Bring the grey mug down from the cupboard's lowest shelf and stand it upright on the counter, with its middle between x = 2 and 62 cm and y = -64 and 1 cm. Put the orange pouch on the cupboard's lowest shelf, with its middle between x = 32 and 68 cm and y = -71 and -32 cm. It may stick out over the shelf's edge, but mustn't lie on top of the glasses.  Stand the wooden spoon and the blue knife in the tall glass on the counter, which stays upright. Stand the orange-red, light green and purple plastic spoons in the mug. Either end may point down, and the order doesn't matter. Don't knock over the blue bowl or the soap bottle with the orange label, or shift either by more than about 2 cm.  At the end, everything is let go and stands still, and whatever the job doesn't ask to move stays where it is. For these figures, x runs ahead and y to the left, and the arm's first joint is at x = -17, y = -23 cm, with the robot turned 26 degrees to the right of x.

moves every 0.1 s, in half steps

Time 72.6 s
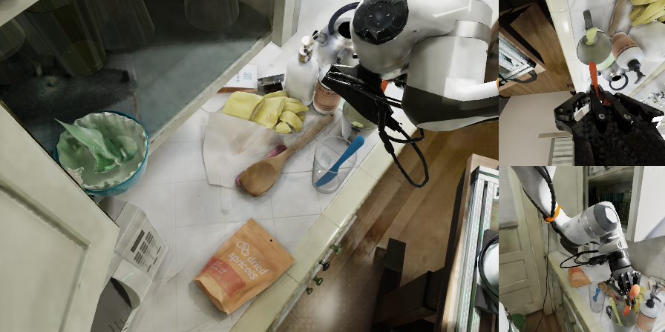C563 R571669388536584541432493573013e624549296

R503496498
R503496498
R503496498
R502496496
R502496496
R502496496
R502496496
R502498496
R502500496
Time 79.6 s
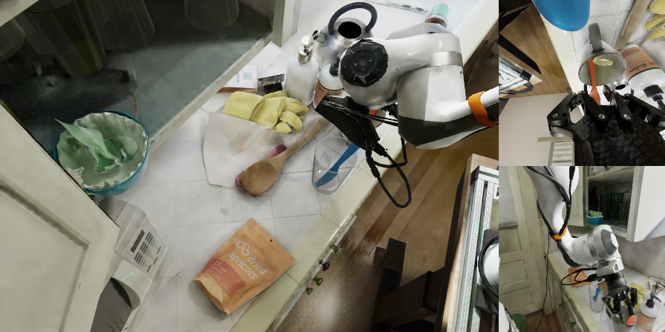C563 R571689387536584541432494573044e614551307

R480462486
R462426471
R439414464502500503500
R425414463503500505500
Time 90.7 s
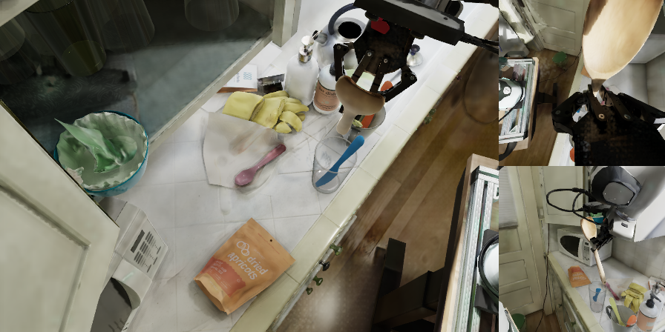C563 R538638344466576445411493546024e635549294

R510494522467496510490
R504510526465496507490
R501520525460496507490
R500522528469498502490
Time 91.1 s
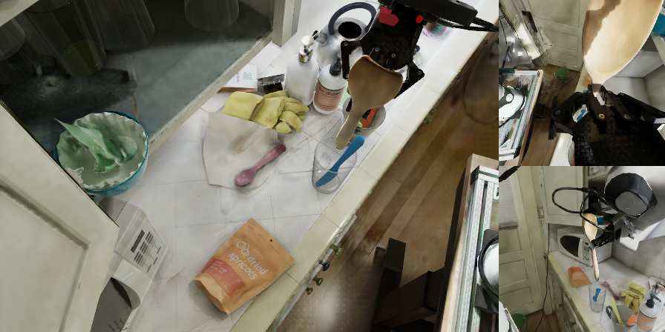C563 R540637342462562431410493544024e631549299

R500522532480500498490
R499518533490502494490
R498510529496502493490
R501508525499502494490
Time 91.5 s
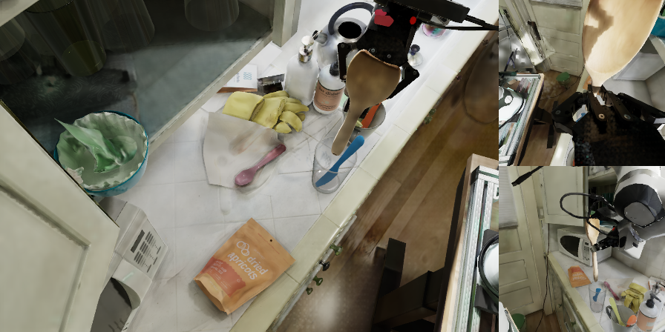C563 R539638344462557427410495543024e626549303

R503508524499502494490
R503510521498502492490
R505510516499502494490
R503508510499502494490
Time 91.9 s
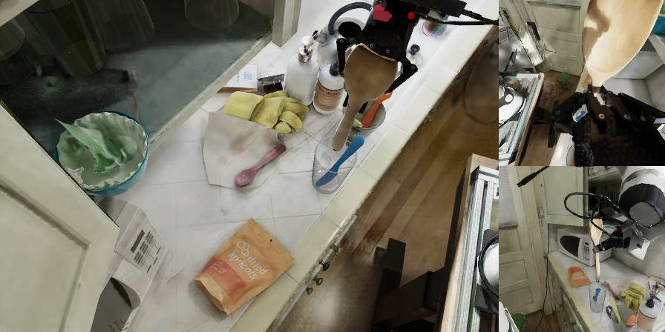C563 R539639347462557427410496544024e625550305

R504504502
hold
R502498496
R502498496
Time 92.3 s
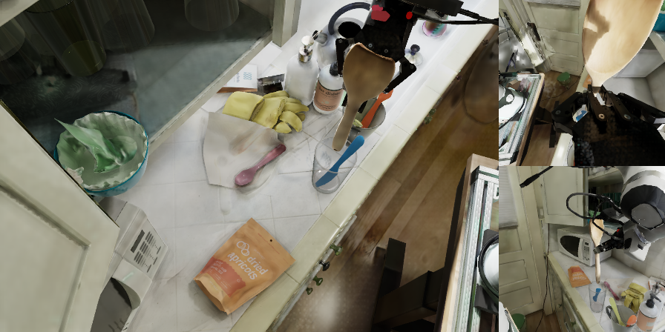C563 R539639347462557427410497544024e624550306

R502498496
R502500496
R502498496
R502498496
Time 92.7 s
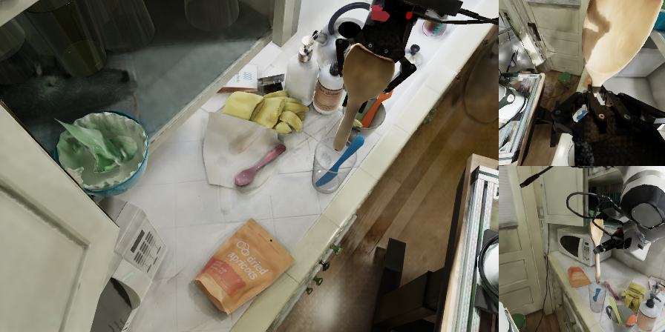C563 R540640347463557427410498544024e624550306

R502498496
hold
hold
hold
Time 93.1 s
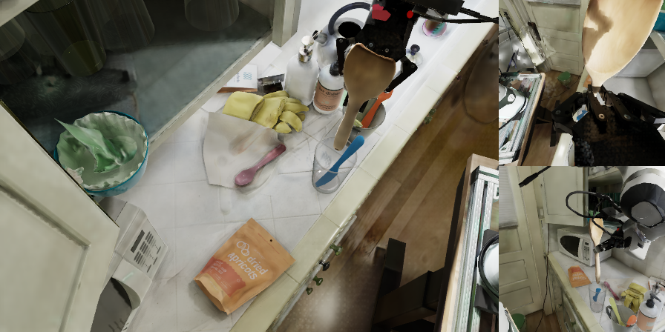C563 R540639347463558427410498544024e624550305

hold
hold
R501504497
hold
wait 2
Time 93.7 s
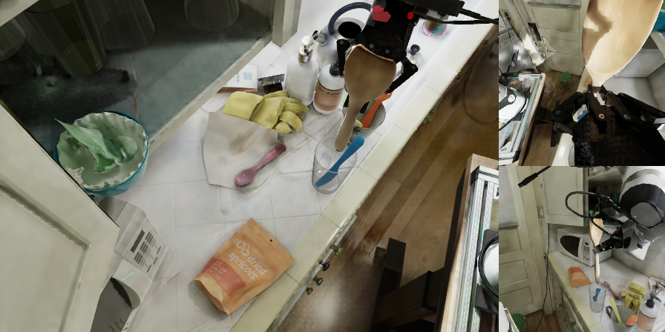C563 R540639346463557427410498544024e624550305

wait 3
R499530505
R498560508501500502490
R498560508
R495578512
R493590516501496506490
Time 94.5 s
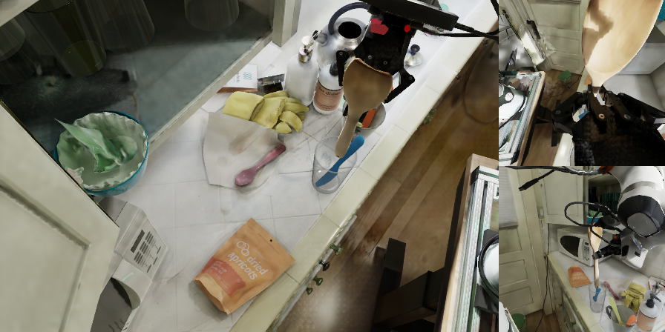C563 R541647346463558427410499545024e622550307

R490572515501496506490
R489574516500498507490
R487570517498498508490
R487568517498500508490
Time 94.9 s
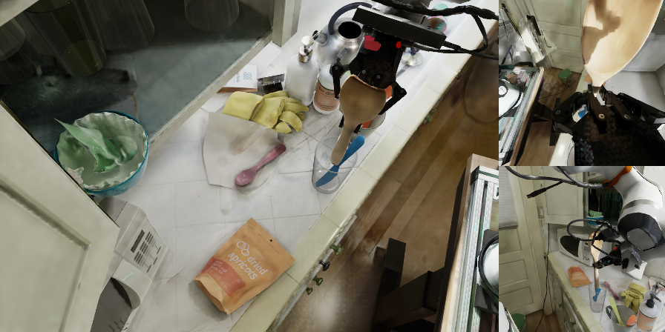C563 R541656347464558427410498543024e618551310

R489556516500500507490
R490552515500500507490
R490544515500500507490
R489540513500500507490
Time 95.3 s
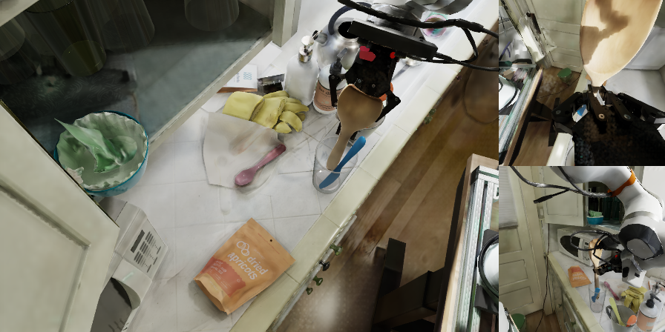C563 R541663348465558426409498542024e614553313

R489536513500502507490
R489534513500502507490
R489532513500502507490
R489532513500502507490
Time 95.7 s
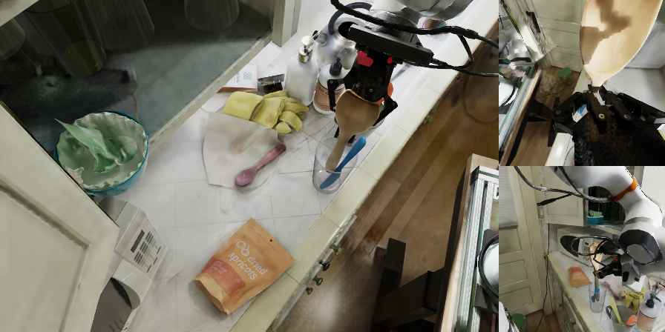C563 R541666348465558426409498542024e612554315

R489532513500502507490
R489526513500502507490
R489520513500502507490
R488514512501500506490
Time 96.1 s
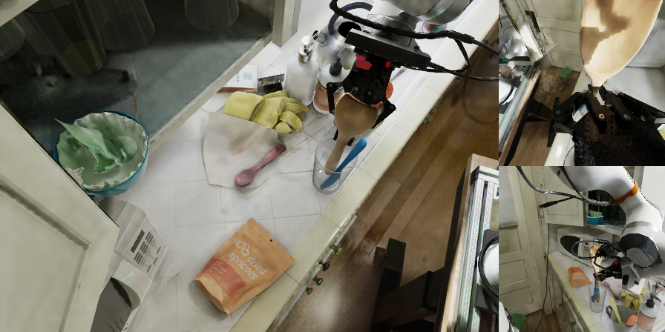C563 R541668348464557426409498542024e611554316

R488512512501500506490
R490510511
R493506509
R495504508
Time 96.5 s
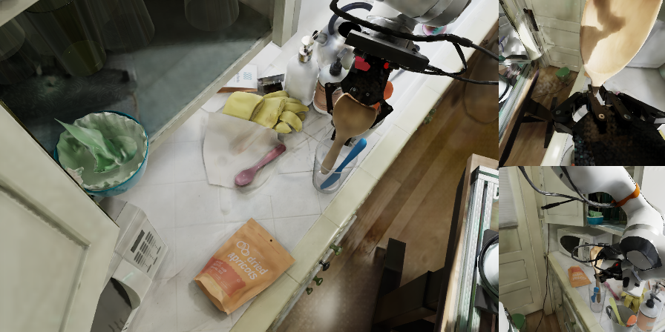C563 R540670349463557427410495543024e609555317

R496500505
hold
hold
hold
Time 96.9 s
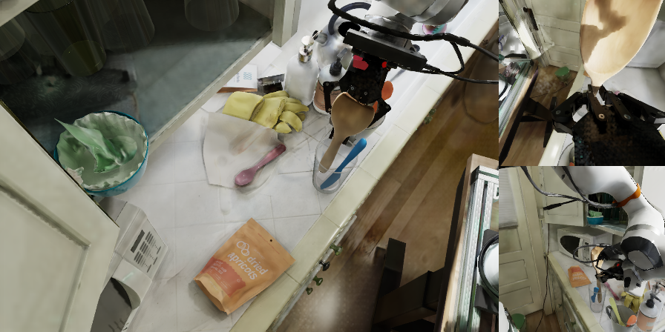C563 R540670350463557427410495542024e609555318

R502498496
R503498498
R503498498
R503498498
R503498498
R502498496
R502498496
R502498496
R502498496
R502498496
R502498496
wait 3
R502500499500502500514
R502500499500502500512
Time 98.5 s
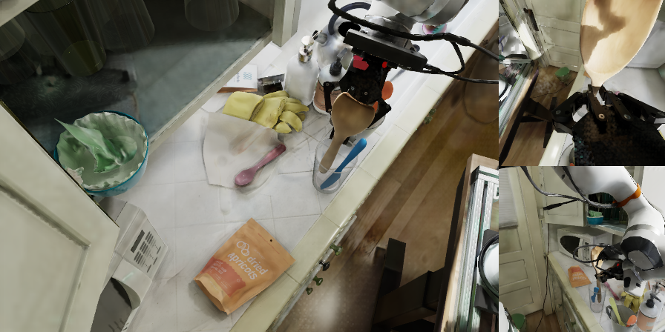C563 R540670350463557426409495542027e609555318

R502500499500502500512
R500498500500500500506
hold
hold
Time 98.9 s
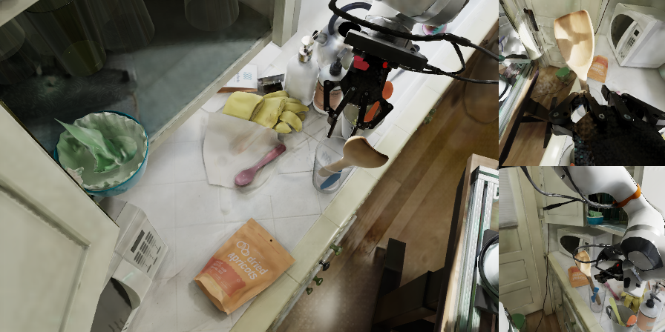C563 R540670350463557426410495542036e609555318

hold
hold
hold
hold
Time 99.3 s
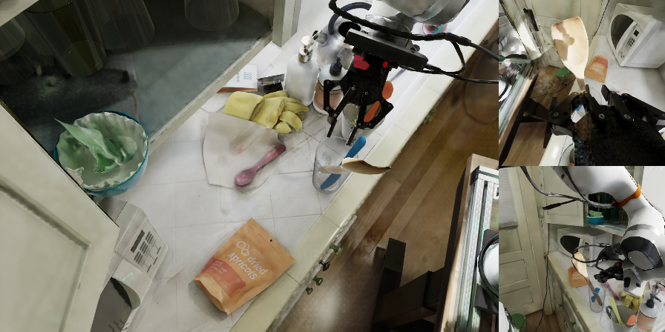C563 R540670350463557427410495542036e609555317

hold
R510474524509496499500
R521446551517492497500
R524434567532486495500
